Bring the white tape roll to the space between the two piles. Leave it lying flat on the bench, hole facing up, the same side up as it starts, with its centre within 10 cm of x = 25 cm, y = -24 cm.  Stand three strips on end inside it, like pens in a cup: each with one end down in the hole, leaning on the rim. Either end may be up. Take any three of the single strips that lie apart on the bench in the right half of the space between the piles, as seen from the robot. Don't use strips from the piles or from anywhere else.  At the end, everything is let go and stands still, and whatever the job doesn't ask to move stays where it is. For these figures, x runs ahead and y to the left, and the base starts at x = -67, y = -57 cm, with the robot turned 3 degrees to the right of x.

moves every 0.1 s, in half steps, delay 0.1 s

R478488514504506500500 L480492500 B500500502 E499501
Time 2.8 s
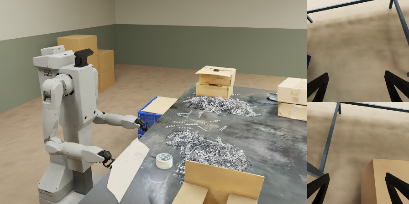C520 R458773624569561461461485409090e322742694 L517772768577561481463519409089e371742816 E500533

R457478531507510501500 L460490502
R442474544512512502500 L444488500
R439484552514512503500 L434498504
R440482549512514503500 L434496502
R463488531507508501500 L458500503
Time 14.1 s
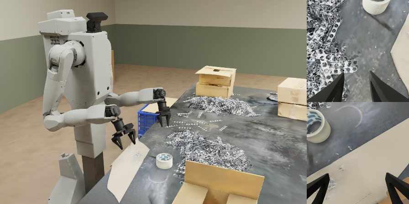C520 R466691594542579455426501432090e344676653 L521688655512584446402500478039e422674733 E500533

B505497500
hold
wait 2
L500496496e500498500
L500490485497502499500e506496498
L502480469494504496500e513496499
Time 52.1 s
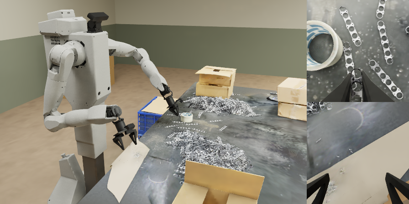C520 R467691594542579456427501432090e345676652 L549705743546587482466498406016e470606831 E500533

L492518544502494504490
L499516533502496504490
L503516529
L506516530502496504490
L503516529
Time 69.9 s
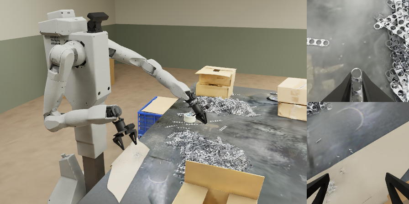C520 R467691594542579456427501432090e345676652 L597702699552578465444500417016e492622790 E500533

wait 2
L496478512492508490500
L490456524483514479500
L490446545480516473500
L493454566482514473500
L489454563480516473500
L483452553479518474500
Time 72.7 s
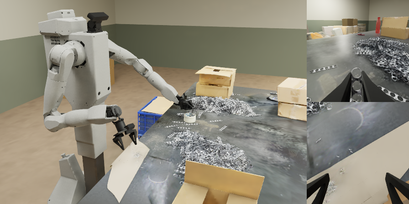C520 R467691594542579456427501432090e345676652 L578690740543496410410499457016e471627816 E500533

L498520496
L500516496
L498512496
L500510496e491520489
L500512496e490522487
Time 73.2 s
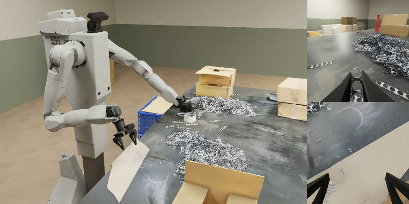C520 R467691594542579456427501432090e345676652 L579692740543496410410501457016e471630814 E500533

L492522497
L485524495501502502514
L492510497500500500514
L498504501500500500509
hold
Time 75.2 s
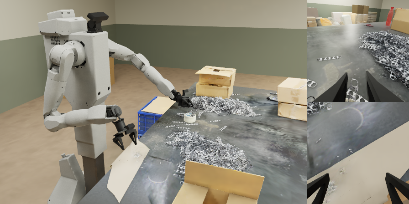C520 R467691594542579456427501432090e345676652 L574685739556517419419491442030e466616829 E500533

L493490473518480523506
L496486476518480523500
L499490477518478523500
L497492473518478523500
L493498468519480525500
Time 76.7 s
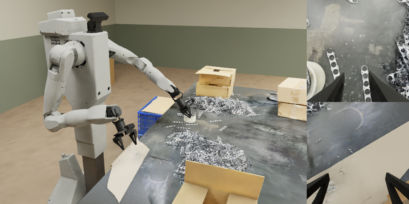C520 R467691594542579456427501432090e345676652 L570702720551584484476496403038e477625812 E500533

L497526477504496509500
L503522492504496505500
L507522501505494502500
L503516497503496503500
L498514490502498504500
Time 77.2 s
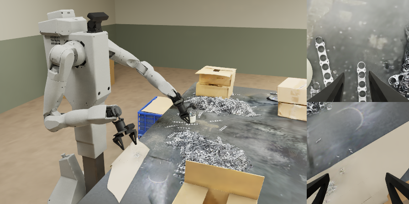C520 R467691594542579456427501432090e345676652 L569709718547587489480498402038e478630805 E500533

L499512492502498504500
L502510495
L503510497502498504500
L501510497502498504500
L500506496
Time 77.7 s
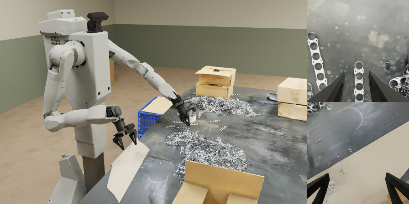C520 R467691594542579456427501432090e345676652 L568714716544589491482499402038e479632802 E500533

hold
L502496499e508490499
L504496500e508490499
L507492501
L509490501
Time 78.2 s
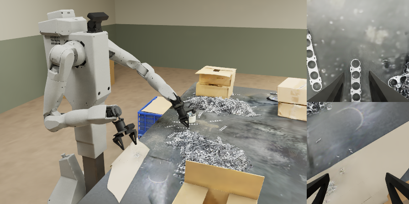C520 R467691594542579456427501432090e345676652 L568714715544589491482499402038e479632801 E500533

hold
hold
hold
hold
hold
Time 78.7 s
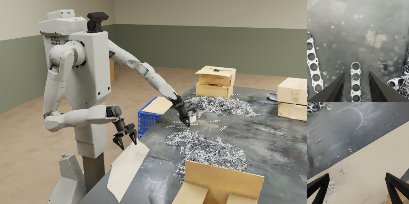C520 R467691594542579456427501432090e345676652 L568714715544589490482499402038e480632800 E500533

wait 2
L502508504502498499500
L503514503
L502518499
L500518496
L498514490
L496510491
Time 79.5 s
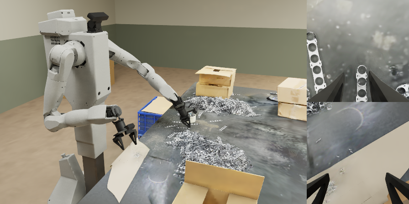C520 R467691594542579456427501432090e345676652 L570717717544589492483500401038e480632800 E500533

L497506493
L497506493
L497508493
L497508493
L497506493
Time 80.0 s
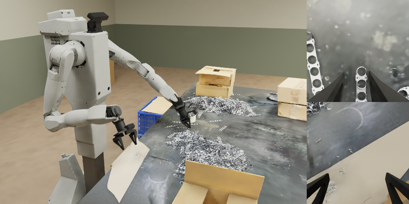C520 R467691594542579456427501432090e345676652 L570718717545589492483500401038e480633799 E500533

L497506493e507494497
L497506493e507494497
L497502493
L498504496
L498504496
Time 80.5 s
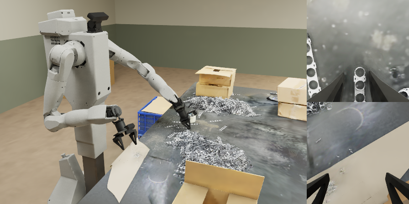C520 R467691594542579456427501432090e345676652 L570719716545589492483500401038e481632799 E500533

L498502496
L498500494
L497500493
L497502493
L497500493
L497500493
L498500494
L498500496
L497500497
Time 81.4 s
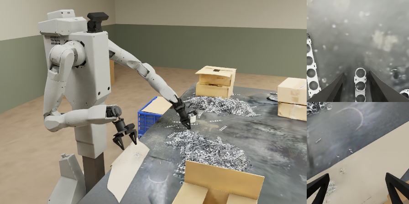C520 R467691594542579456427501432090e345676652 L570719716545589492483500401039e481632798 E500533

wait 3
L498502501
hold
L500502500
L500504500
L497504499498498501495
L499502498498498501495
L499502498500500500492
L497502497498500501492
L497502497498500501492
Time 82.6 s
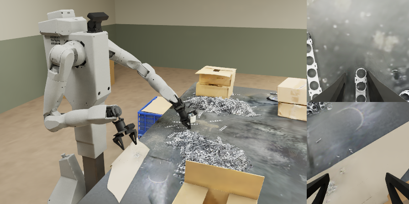C520 R467691594542579456427501432090e345676652 L571719717546589493484500401029e481632798 E500533

L497502497498500501492
L497502497499500503492
L497502497499502503492
L497502493498502501492
L497502493498502501492
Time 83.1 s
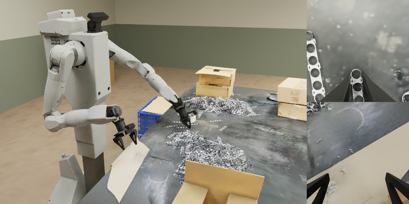C520 R468691594542579456427501432090e346676652 L571719718546589494485501401017e480632799 E500533

L496502491498502501492
L494502492498502501495
L494502492496502502495
L497484493498502501506
L497466493
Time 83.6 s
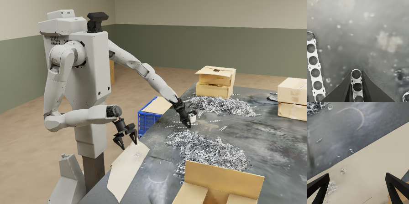C520 R468691594542579456427501432090e346676652 L570719717545589492484499401017e480632800 E500533

L501444502498500490500
L509428511497498477500
L517424525498496468500
L512432525500498468500
L504464520501498482500
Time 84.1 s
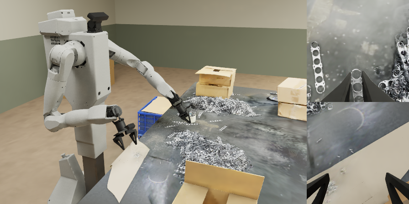C520 R468691594542579456427501432090e345676652 L570704714560579488483498402017e479629805 E500533

L500488515
L506496515
L507494512
L506494510
L507494512
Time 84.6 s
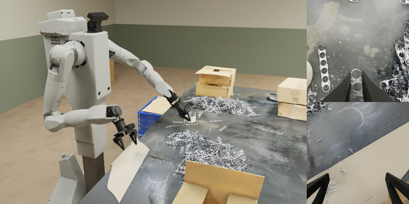C520 R468691594542579456427501432090e345676652 L570703715562578488483498401017e478628807 E500533

L505494507
L504496505
L502498504
L502498504
L502498504
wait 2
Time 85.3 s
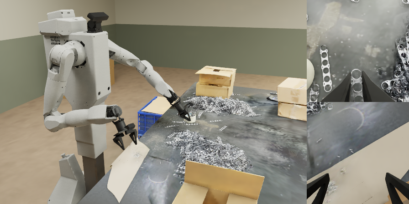C520 R468691594542579456427501432090e345676652 L570703715562578489484499401017e478627808 E500533

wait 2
L506474508497504488500
L511450517494508474500
L516432528493512466500
L512432534495512466500
L513436536494512464500
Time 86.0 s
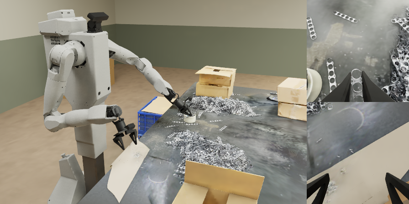C520 R468691594542579456427501432090e345676652 L573692718574564481478498403017e476624814 E500533

L512440534492512464500
L515454541490512465500
L518462549490514465500
L522476560491512467500
L528486568489512468500
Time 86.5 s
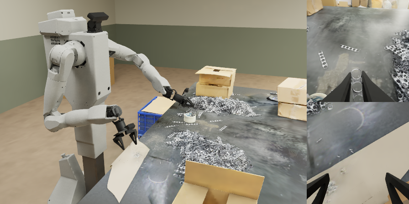C520 R468691594542579456427501432090e345676652 L578677728588531466465497407017e470617825 E500533

L531492571489512468500
L531496571489510468500
L530506568489510468500
L528518564489512468500
L519548540494508481500
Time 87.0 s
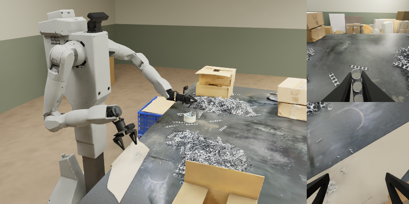C520 R468691594542579456427501432090e346676652 L587675747589499454454499411017e466618827 E500533

L503568507498502494500
L492552481
L490544480
L494538492e490534480
L497536497e488536481
